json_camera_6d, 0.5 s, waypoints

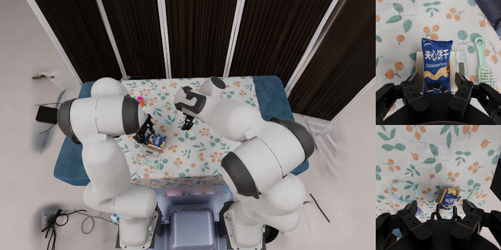R -19 -20 1108, -42 45 79, -9 84 -53, 85. L -213 70 1222, 40 62 68, -39 78 -49, 69. Camera 1137, 0 -53 -85
{"right": {"position": [-0.019, -0.020, 1.108], "rotation": [0.901, 0.298, 0.314, -0.094, 0.844, -0.529], "gripper": 0.085}, "left": {"position": [-0.213, 0.070, 1.222], "rotation": [0.833, 0.069, -0.549, -0.386, 0.783, -0.487], "gripper": 0.069}}

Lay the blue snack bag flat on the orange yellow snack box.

{"right": {"position": [-0.019, -0.021, 1.108], "rotation": [0.902, 0.296, 0.314, -0.095, 0.845, -0.526], "gripper": 0.085}, "left": {"position": [-0.241, 0.026, 1.174], "rotation": [0.833, 0.069, -0.548, -0.385, 0.784, -0.487], "gripper": 0.075}}
